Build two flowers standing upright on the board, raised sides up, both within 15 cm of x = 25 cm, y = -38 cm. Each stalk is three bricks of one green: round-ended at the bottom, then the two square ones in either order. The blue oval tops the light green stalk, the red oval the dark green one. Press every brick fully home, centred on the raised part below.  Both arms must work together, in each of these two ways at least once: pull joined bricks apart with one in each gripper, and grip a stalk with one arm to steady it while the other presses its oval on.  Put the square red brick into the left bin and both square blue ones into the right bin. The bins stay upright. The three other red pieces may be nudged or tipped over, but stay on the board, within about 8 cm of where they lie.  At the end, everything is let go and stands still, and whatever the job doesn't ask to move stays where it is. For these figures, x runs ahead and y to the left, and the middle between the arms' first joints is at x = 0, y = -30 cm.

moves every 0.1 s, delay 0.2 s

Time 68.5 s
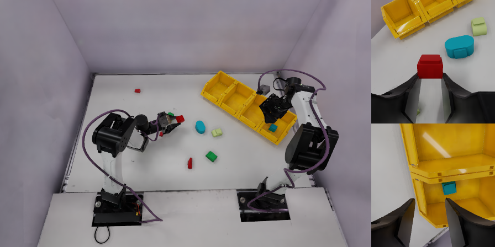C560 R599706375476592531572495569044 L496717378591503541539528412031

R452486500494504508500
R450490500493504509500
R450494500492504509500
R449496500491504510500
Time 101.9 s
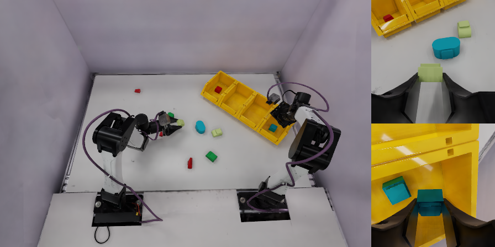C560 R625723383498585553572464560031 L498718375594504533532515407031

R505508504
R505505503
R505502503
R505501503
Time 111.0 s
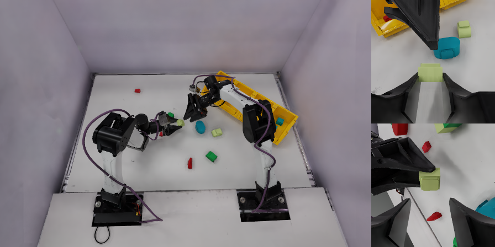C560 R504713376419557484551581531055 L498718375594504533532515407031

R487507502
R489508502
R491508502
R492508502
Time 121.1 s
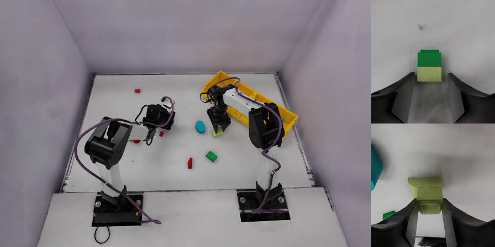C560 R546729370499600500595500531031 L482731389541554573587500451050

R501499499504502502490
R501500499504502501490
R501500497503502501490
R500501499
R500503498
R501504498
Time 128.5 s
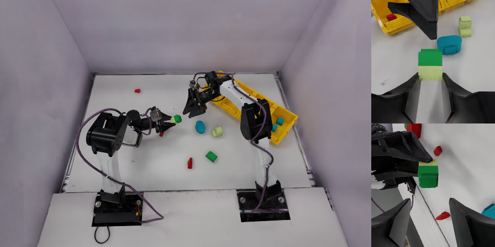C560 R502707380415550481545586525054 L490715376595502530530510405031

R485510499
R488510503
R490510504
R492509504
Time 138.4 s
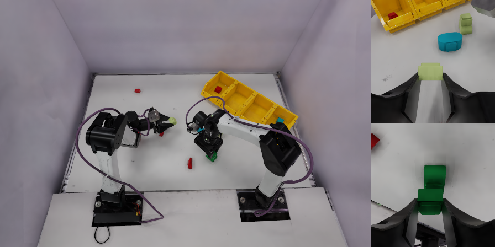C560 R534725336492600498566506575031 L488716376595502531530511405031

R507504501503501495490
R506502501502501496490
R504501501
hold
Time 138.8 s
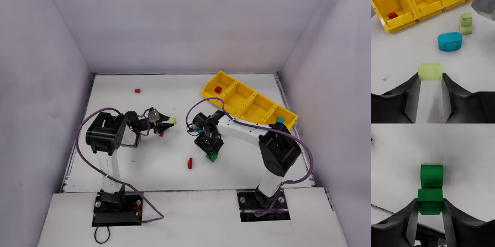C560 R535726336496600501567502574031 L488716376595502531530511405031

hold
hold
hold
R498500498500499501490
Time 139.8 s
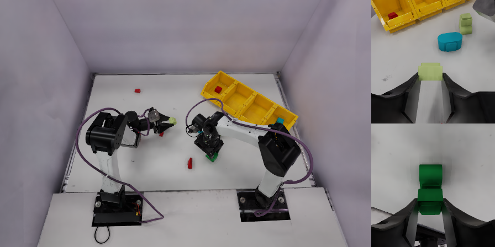C560 R535727336498600502567500574031 L488716376595502531530511405031

R500505499
R500505499
R500504500498500499490
R499503500
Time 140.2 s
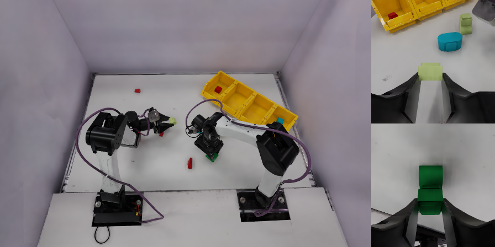C560 R536728335499600501567500574031 L488716376595502531530511405031

R499503500
R499502500
R499502500
R499502500
R499502500
R499502500
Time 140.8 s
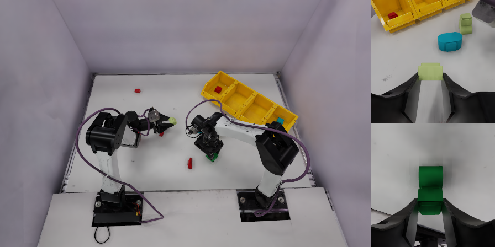C560 R536728335499600500567500574031 L488716376595502531530511405031

R499502500
R499502500
R499502500
R499502500
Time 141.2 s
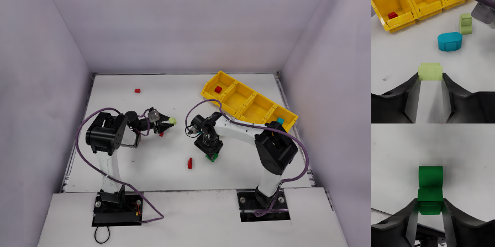C560 R536728335500600500567500574031 L488716376595502531530511405031

R499502500
R499502500
R499501501
R499501502499501501490
R498501503
R497501504
R497501505
R496501506
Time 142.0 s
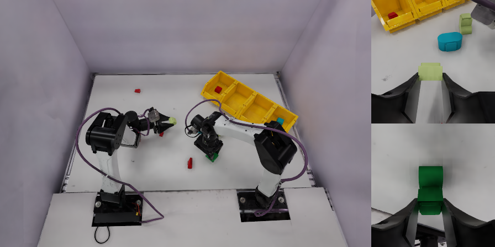C560 R536728335501600499567500574031 L488716376595502531530511405031

R496501507
R495501508
R496502507502501503490
R496504506502501503490
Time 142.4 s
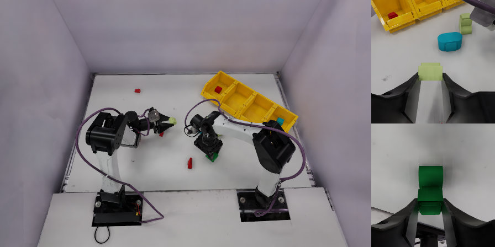C560 R536728335502600498567500574031 L488716376595502531530511405031

R496506505502501503490
R497507505502501503490
R498510504502501503490
R499513503502501503490
R498513503502501503490
R498512503502501503490
R499512504502501502490
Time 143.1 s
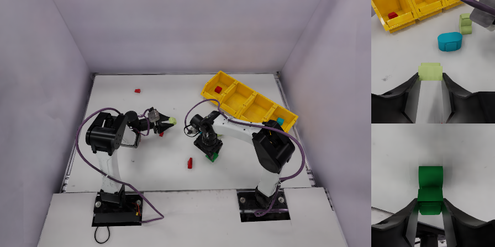C560 R536728335502600498567500574031 L488716376595502531530511405031

R499512503501501502490
R498512503501501502490
R498512503501501503490
R499512503502501502490
R499512503502501502490
R499512503
R498512503
R498513503
R498512503
R498512503
R498512503
R499505502500501501490
R500497500500500500490
R500495500
R500493500
R497492503502501503490
R495492506504501506490
R495492506504501506490
R496492505503501505490
R497492505503501504490
R497492505503501504490
R497492505504501504490
R497492505504501504490
R496492505503501504490
R498493503503501504490
R500495500
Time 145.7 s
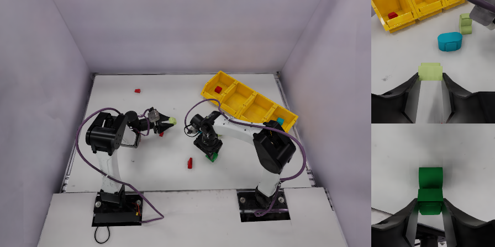C560 R535728336500600500567500574031 L488716376595502531530511405031

R501497498
R502499498
R502501498
R502502498
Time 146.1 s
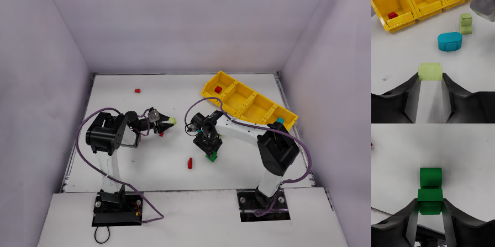C560 R534726337497600503567500574031 L488716376595502531530511405031

R502502498
R502501498
R502501499
hold
R502501499499500499490
R503500499498501498490
R503502498
R503503498498500498490
R502504499498500498490
R502506498497500497490
R502507498497500497490
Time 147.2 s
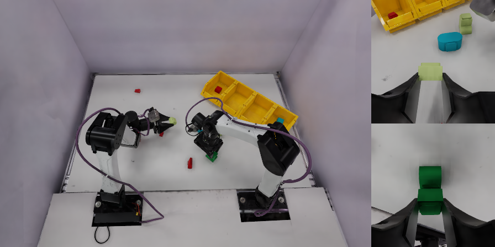C560 R535726337497600502568501574031 L488716376595502531530511405031

R502508498497500497490
R502508498497500497490
R502508498497500497490
R502507498497500497490
R502506499498500497490
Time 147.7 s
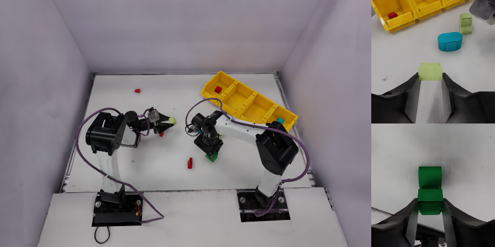C560 R535727336499600500568501574031 L488716376595502531530511405031

R501505499
R501504499
R501504499
R501503499
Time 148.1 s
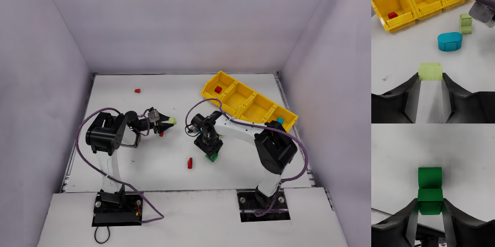C560 R535728336499600499568501573031 L488716376595502531530511405031

hold
hold
hold
hold
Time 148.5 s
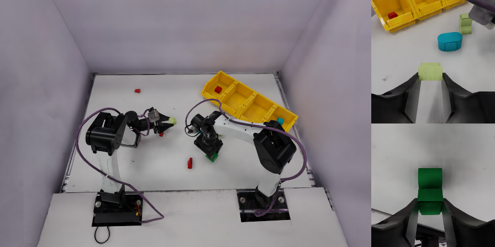C560 R535729336500600499568501573031 L488716376595502531530511405031

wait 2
R500502500500500501490
R499502501501500502490
R499502501
R499503501
R500504500
R500505500
R500506499
R500507500
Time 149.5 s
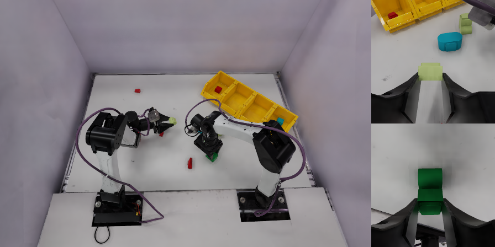C560 R535729336501600498568501573031 L488716376595502531530511405031

R499508501
R500510500
R500510500
R500510500
R500510500
R500510500
R500510500
R500510500
R500510499
R500510500
R500510500
R501510500
R500510500
R500510500
R500510500
R500505500
R500500500500500500490
R500500500500500500519
R499501500500500500518
R498501501501500501518
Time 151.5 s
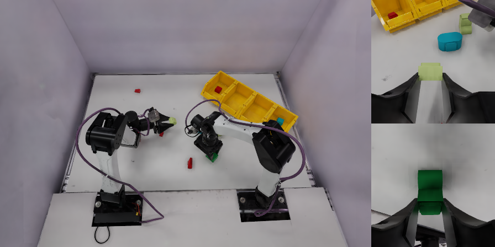C560 R535729336501600498568501573031 L488716376595502531530511405031

R498500502
R498497503
R497496503
R497497503
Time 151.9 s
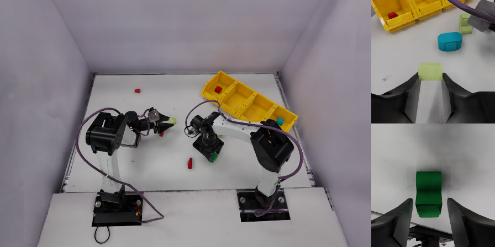C560 R536731335502600497568501573049 L488716376595502531530511405031

R498482502
R498468502
R492454512498503509500
R485443523496506515500
R481450531493508520500
R481462531490507521500
R480477525487505521506
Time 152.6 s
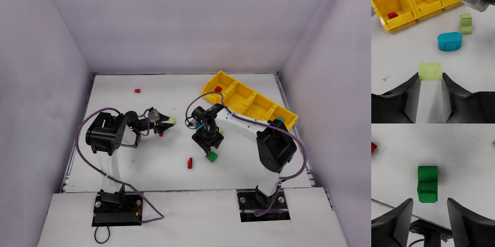C560 R532720341493600498572507569049 L488716376595502531530511405031

R477488523485504522506
R476491523485504523500
R473488525486504525500
R471486527488504526500
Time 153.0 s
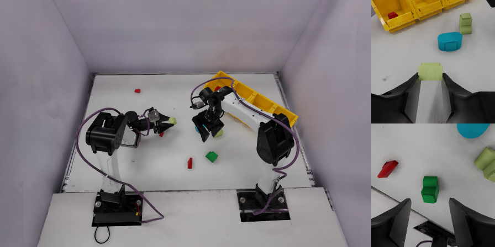C560 R528712353473596492576527559054 L488716376595502531530510405031

R470486527489504527500
R470487526489505527500
R469487527488506527500
R466488530488507527500
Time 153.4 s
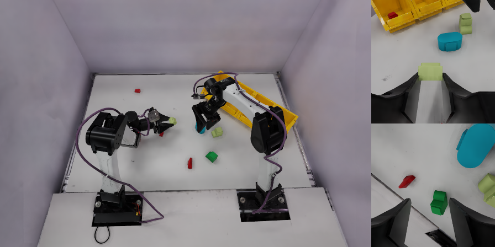C560 R521710362453587485572548549054 L488716376595502531530510405031

R464487532489507528500
R461489531490507527500
R461490528491507525500
R463490524493506522500
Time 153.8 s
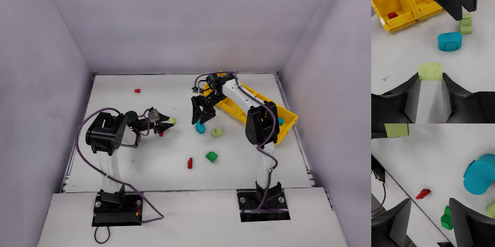C560 R514710371435573481564567537054 L488716376595502531530510405031

R472489518495504518500
R475491512497502515500
R477492508499501512500
R477495505500500511500
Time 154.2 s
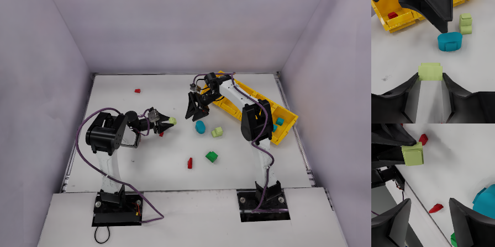C560 R506710377423561480556579527054 L488716376595502531530510405031

R480498504499500509500
R481501500498499508500
R481503497498498507500
R481504496498498507500
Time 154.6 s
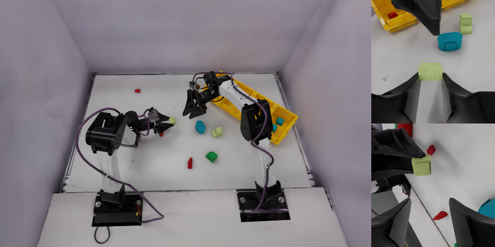C560 R503709380419556484552582525054 L488716376595502531530510405031

R481505496498498507500
R484504497498498506500
R487502497499498505500
R490501497499497505500
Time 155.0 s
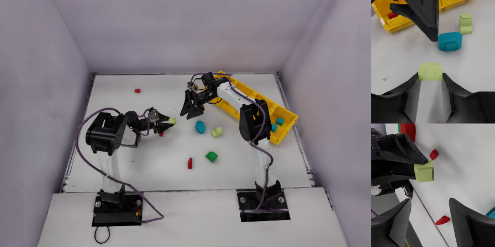C560 R500710380418554484550583524054 L488716376595502531530510405031

R491500496499497505500
R491500495499497505500
R492500495499497504500
R493501495499497504500
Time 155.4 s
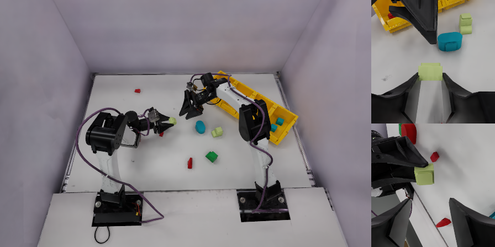C560 R499710381417553484549584524054 L488716376595502531530510405031

R495501496499498502500
R498500499
hold
hold
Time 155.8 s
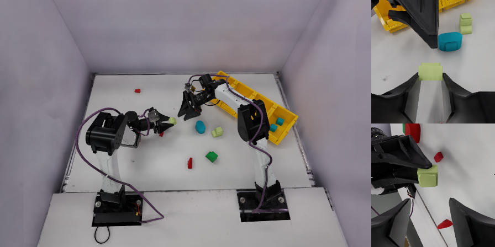C560 R497711379416551482546585524054 L488716376595502531530510405031

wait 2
R492504499501500500500
R484507497501501501500
R482508496
R481511495
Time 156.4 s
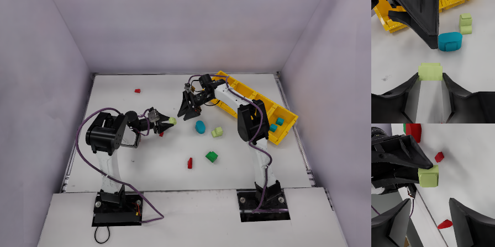C560 R496711379415550482545586524054 L488716376595502531530510405031

R483508498
R486508502502502500500
R489510502502502499500
R492511502501502498500
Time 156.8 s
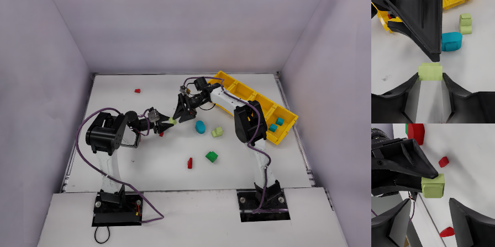C560 R491712377415548481544587524054 L488716376595502531530510405031

R492511502501502498500
R492510502501502498500
R492510502502502498500
R493510501502502497500
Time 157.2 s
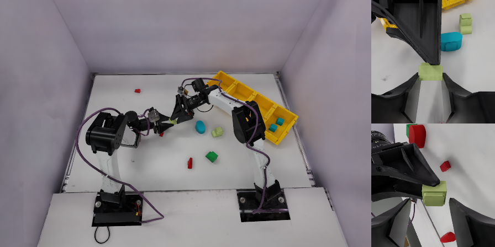C560 R488714376414547481543587524054 L488716376595502531530510405031

R496509502502502497500
R498508503502502497500
R500508504501503497500
R501508504501503497500
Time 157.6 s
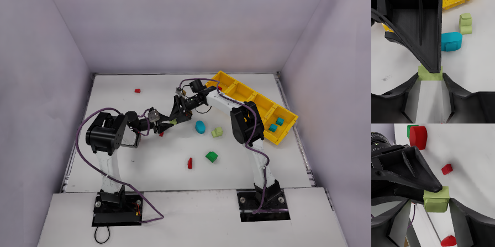C560 R486714376414547480542587524054 L488716376595502531530510405031

R501508504501503497500
R501506503502502497500
R500504503
R500502502
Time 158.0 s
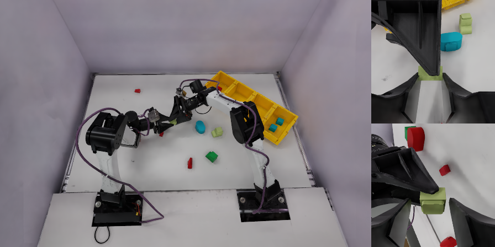C560 R486716376414548482544587524054 L488716376595502531530510405031

hold
hold
hold
hold
